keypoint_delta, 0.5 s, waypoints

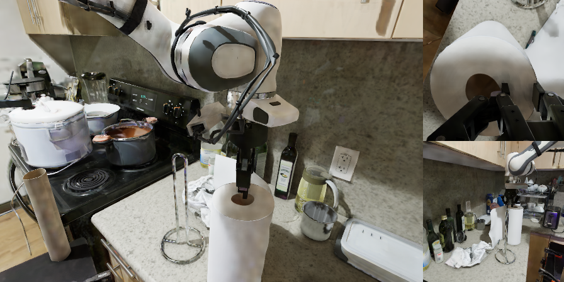R 76 297 406, 0 100 -2, 20 2 98, 30. Camera 576, 1 41 91, 100 -2 0

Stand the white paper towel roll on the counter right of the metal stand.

R497500496508501530496500472
